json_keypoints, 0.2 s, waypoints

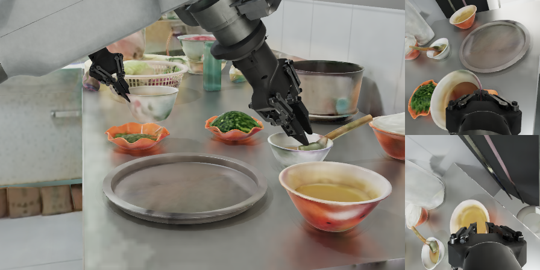R 593 -357 193, 61 12 -79, -53 -67 -51, 23. L 379 179 132, 47 -50 -73, -88 -34 -34, 5. Camera 287 -1006 413, 21 93 -30, 97 -22 1
{"right": {"points": [520.4, -371.9, 287.7, 604.3, -342.6, 204.3, 581.7, -371.3, 182.4]}, "left": {"points": [322.9, 238.9, 218.9, 368.6, 174.6, 127.7, 390.3, 182.9, 136.0]}}

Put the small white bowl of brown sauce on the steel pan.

{"right": {"points": [520.3, -371.9, 287.7, 604.6, -342.2, 204.6, 581.4, -371.7, 182.0]}, "left": {"points": [327.8, 209.0, 218.1, 369.6, 142.0, 127.1, 387.7, 147.0, 134.0]}}
